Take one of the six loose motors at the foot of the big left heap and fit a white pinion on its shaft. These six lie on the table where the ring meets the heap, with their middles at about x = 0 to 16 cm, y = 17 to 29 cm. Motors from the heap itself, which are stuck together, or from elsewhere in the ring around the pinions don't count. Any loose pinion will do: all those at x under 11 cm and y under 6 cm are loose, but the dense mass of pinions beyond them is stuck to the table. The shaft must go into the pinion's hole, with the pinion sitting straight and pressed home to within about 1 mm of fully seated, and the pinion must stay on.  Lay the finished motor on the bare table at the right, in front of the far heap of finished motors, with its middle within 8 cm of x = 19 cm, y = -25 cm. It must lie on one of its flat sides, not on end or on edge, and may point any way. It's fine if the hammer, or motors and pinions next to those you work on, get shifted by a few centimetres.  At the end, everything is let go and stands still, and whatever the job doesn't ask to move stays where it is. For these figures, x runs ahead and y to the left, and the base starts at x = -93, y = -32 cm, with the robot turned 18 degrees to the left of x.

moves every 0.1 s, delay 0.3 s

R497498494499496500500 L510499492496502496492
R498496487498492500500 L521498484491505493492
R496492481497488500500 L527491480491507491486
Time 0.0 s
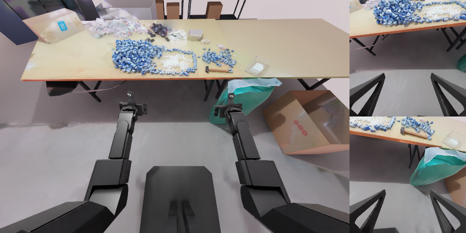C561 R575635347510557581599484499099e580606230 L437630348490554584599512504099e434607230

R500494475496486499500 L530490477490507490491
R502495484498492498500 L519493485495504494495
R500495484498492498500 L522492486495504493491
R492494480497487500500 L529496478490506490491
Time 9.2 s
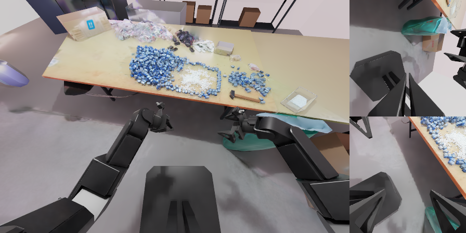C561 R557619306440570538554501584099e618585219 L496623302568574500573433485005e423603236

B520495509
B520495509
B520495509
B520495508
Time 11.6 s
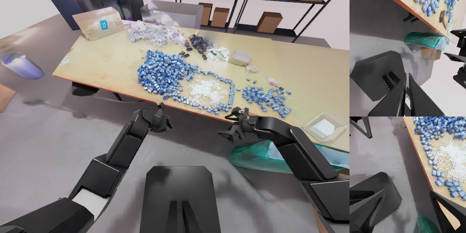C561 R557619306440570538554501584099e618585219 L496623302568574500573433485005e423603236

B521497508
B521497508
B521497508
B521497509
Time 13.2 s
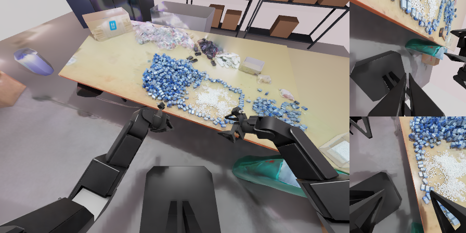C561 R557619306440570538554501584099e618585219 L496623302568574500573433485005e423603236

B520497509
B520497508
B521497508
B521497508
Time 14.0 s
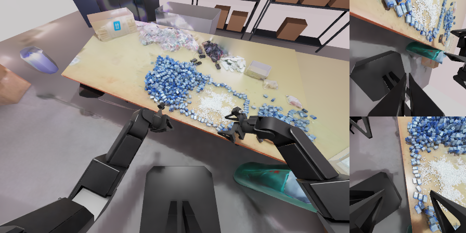C561 R557619306440570538554501584099e618585219 L496623302568574500573433485005e423603236

B521497509
B521497508
B520497508
B520497508
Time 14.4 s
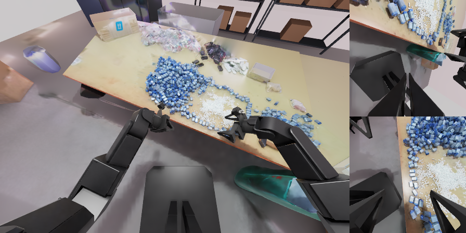C561 R557619306440570538554501584099e618585219 L496623302568574500573433485005e423603236

B520497509
B520497509
B521497509
B521497509
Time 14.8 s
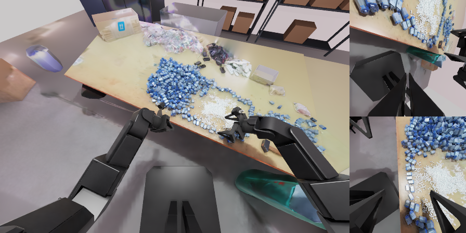C561 R557619306440570538554501584099e618585219 L496623302568574500573433485005e423603236

B521497509
B521497509
B521496508
B521496508
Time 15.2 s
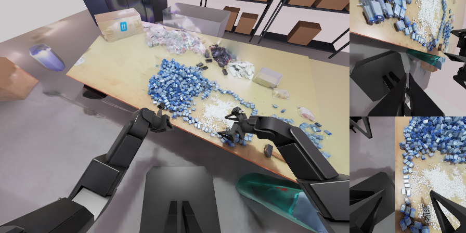C561 R557619306440570538554501584099e618585219 L496623302568574500573433485005e423603236

B521496508
B521497509
B520497509
B520497509
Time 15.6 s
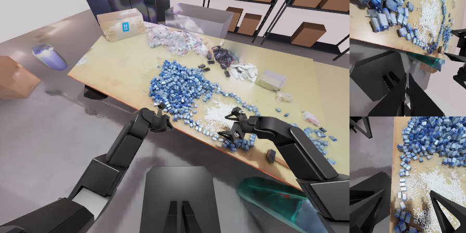C561 R557619306440570538554501584099e618585219 L496623302568574500573433485005e423603236

B515498506
B511499504
B506499502
hold
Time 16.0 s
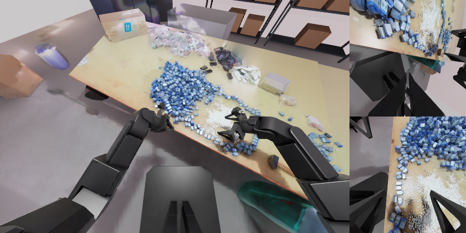C561 R557619306440570538554501584099e618585218 L496623302568574500573433485005e423603236

hold
hold
hold
R494506510501498500489
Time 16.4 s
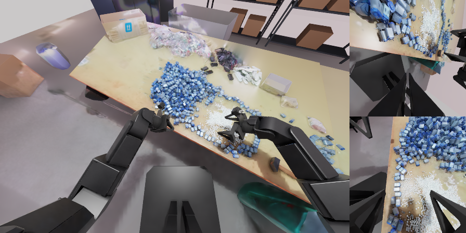C561 R557619306440570538554501584099e618585220 L496623302568574500573433485005e423603236

R488511520501496501489
R483515530500496502474
R479517533500496502481
R480518528500496502490
R481517528500496503482
R481518529499496502481
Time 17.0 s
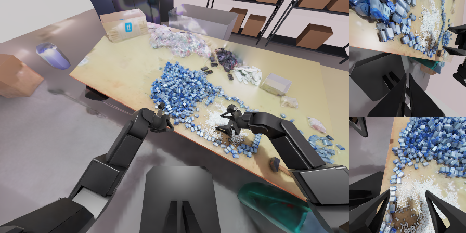C561 R553623313438570536549499587072e616587227 L496623302568574500573433485005e423603236

R480517529499496502489
R479515526499496502486
R483516521499497502486
R484514518499497502492
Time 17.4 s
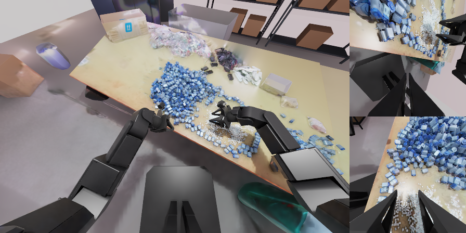C561 R547629323434568533543498590046e610590240 L496623302568574500573433485005e423603236

R486512514
R489508511500498501500
R489507507
R490508505
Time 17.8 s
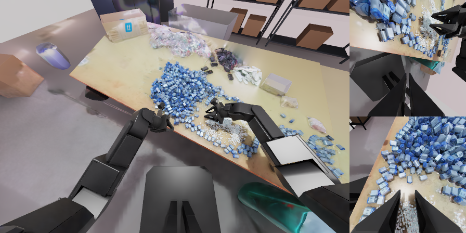C561 R542634331432567530539499592031e606590249 L496623302568574500573433485005e423603236

R489508504
R489507503
R490506504
R490506504
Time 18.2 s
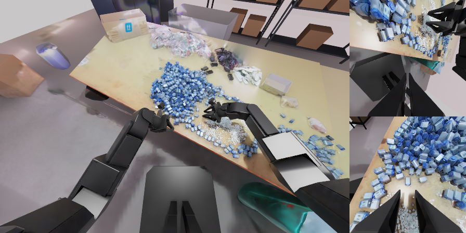C561 R541637333432567529538499592031e604590252 L496623302568574500573433485005e423603236

R490504505
R491502503
R492500503
R493499503
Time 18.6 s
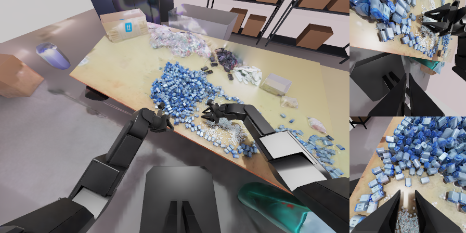C561 R539639333431567528538499593031e603591253 L496623302568574500573433485005e423603236

R493499503
R493499503
R494499502
R497500501
hold
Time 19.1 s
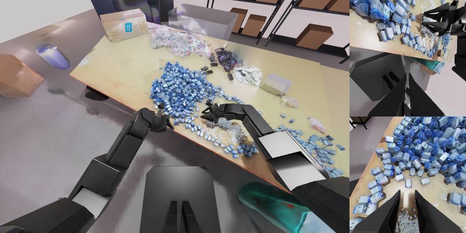C561 R538640333431567528538499593031e602591254 L496623302568574500573433485005e423603236

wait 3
R498508502
R496514504
R496513502
R496511502
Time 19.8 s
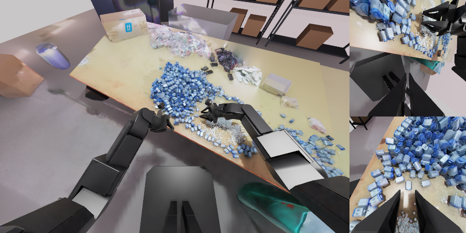C561 R537640334431566528537499593031e601591255 L496623302568574500573433485005e423603236

R498511502
R497510502
R497508501498500500500
R499506501
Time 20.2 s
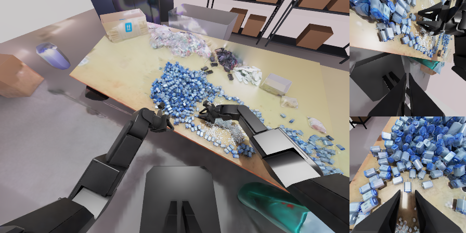C561 R536645335431566528537499593031e599591257 L496623302568573500573433485005e423603236

R497503503
R495504502
R493504501
R495502501
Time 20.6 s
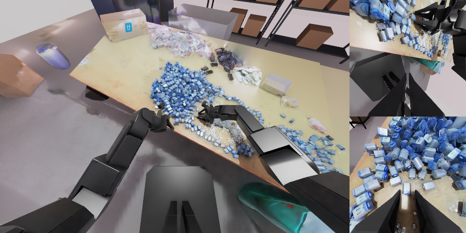C561 R535647336431567528538500593031e597591259 L496623302568573500573433485005e423603236

hold
hold
hold
hold
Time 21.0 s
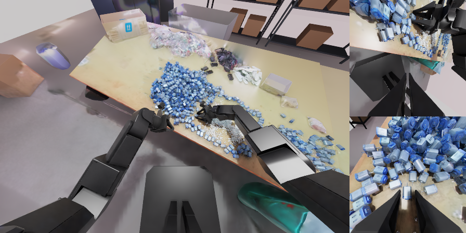C561 R533648337431567527537501593031e596592260 L496623302568573500573433485005e423603236

R501501499500500500468
R500501499500500500468
R500501499500500500482
R501501499500500500483
R501501499500500500483
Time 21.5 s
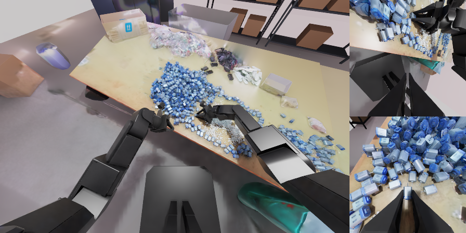C561 R533648337431567527537501593018e596592260 L496623302568573500573433485005e423603236

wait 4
R503492498497501497490 L505501497499500499500
R506483497494503494490 L510502495499501498500
R509471498493505492490 L516502493498501498500e495497509
R509465495492506491490 L522503489496502497500e494496513
R509472491492507491490 L523504487497505499500
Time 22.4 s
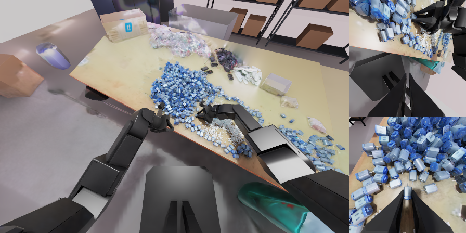C561 R534647336435571525538503592018e596592260 L496623302568574500573433485005e423603236

R509480488491507491490 L519503492497503498500
R510488483489507491490 L524503490496502497500e504500511
R511491483490506490490 L528504488495502496500e506500512
R511492483490506490490 L526505488497504498500
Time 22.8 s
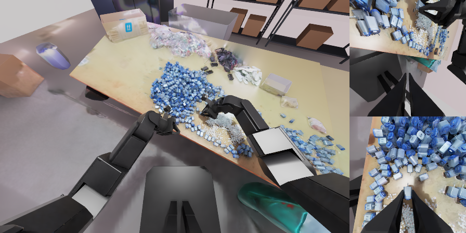C561 R540637334450585519548509587018e596593257 L504623297571571495570429487005e423602239

R512493483489507490490e513493499 L525506490496502498500
R512494482489507490490e518489502 L529505488495503497500
R518495480489504487490 L529505487495503496500e512502509
R519491485490505488490 L527507488495502497500e510501509
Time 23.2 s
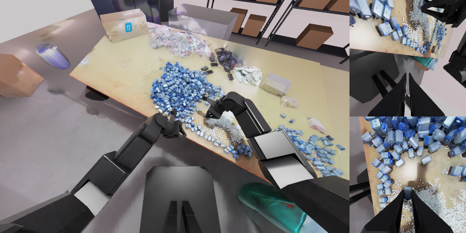C561 R545634327466594508559515579018e598593255 L513624293573567491566426488005e425602241

R520489487490504486490e543448534 L524507488496503499500
R522488488491503485490e537443538 L526505490496502497500
R522490487490503485490 L529504488495503496500
R517492484489504487490 L526507487495503497500
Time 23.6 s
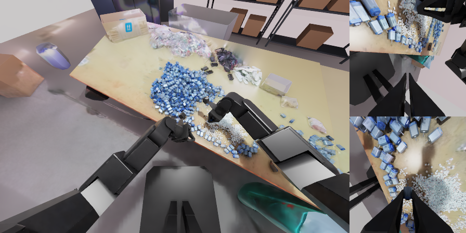C561 R550634319480598491570521568018e606585259 L523626288576563485562422491005e431604243

R517492484489504487490 L524508487495502498500
R520491485489504486490e505451534 L522509486496502498500
R521491487489505486490 L521509485496502498500e511502500
R521492486489504486490 L518512483495502498500e509502498
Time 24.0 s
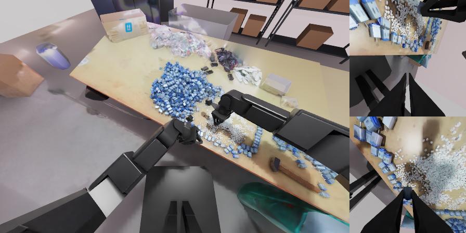C561 R557632312497597476579518559018e615566273 L532627285578559480559420493005e437605244

R519493483488505487490 L516512485496502499500
R521492485488506487490 L516511486496501499500
R519491487489506487490 L516511484496502498500
R517495488490505487490 L515512484496502498500
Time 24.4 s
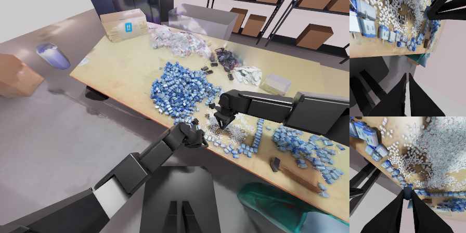C561 R563629306511590458586512549018e615550285 L539629282579556477557418494005e441606244

R515498489490504488490e481479522 L514513486496501499500
R508506494493501492490 L515512485496501499500
R505510501497499495490 L515510485497501499500
R502509501 L511508488497501499500
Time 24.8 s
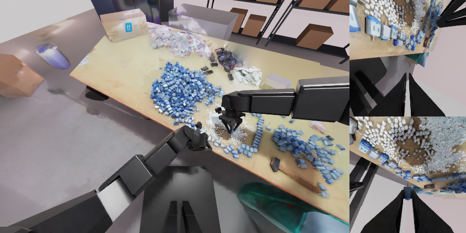C561 R571627298521579442592504539018e611540292 L543632278580554475555417496005e444607242

R500508499499499500490e487494510 L509507489497502499500
R499510497e486494511 L509507490
R501504502500497498490 L510507490
R498501508 L509506490
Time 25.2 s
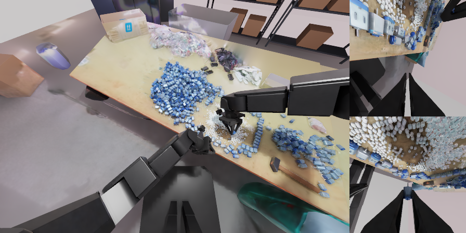C561 R573630297525575439593500538018e607538296 L547635275581552473554416497005e447608241

R499504505 L508506490497501499500
R499506504501499500490 L508507490e503500502
R498508502 L509507490e503500503
R498506500499498500490e492501505 L505506492
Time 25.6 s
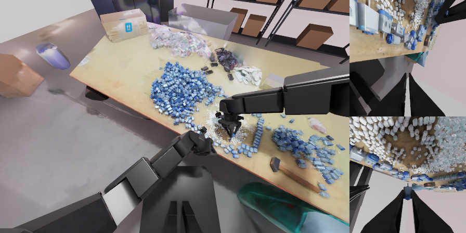C561 R574632296526574438592500539018e604537298 L550636274581552472553415497005e449608241

R498505498e493501504 L502504497
R498502498 L502502498
R498500501 L502502498
R498500501 L502502498
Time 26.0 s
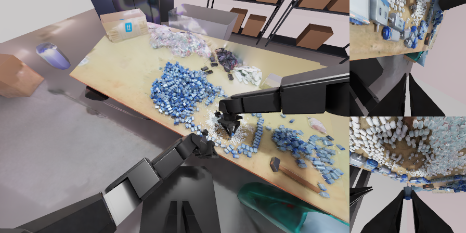C561 R574634297528575439591499541018e602538299 L552638271581551471553415499005e449608241

R498500501 L502502498
R498500501 L502501499
R498500500
hold
hold
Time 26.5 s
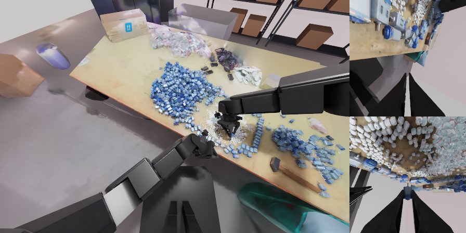C561 R574635297528574439591499541018e602538299 L552639270581551470553415499005e449608241

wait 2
R499503500
R499506500
R500507500
R501508499500499500490
R501510497
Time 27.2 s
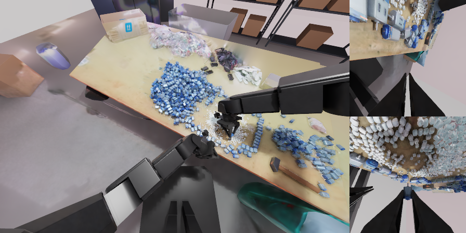C561 R573635297528574439591500542018e601538300 L552638270581550470553415499005e450608241

R501509495
R502506495
R502504496
R502504497
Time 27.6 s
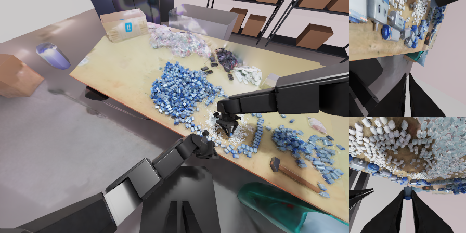C561 R573636298528575440591500542018e600539300 L552638270581550470553415499005e450608241

R502504496
R502504496
R502503497
R501502498
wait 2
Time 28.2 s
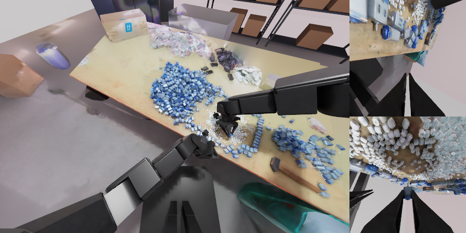C561 R573637298528575440591500542018e600540300 L552638270581550470553415499005e450608241

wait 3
R501502499
R501504499
R501505499
R501505499500499500490
R500505500
R499504500
R499504501
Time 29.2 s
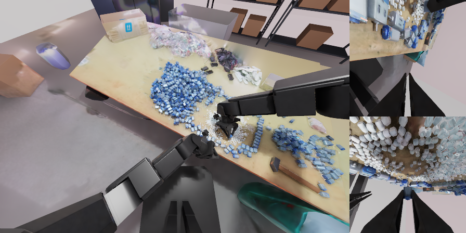C561 R574639297528574440591500542018e600541300 L552638270581550470553415499005e450608241

R499504501500499500490
R499505500
R499505500
R499505500500499500490
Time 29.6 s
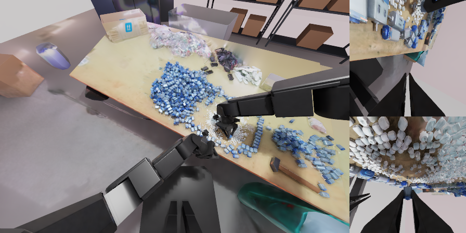C561 R574640297529575440590500543018e599542300 L552638270581550470553415499005e450608241

R499504501
R499504500
R499504500500499500490
R499505500
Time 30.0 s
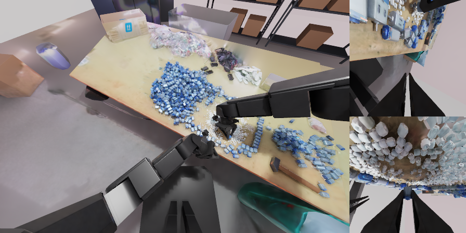C561 R574642297530575440590499544018e598543300 L552638270581550470553415499005e450608241

R499506500
R499506500500499500490
R500505499
R499504500e501505498
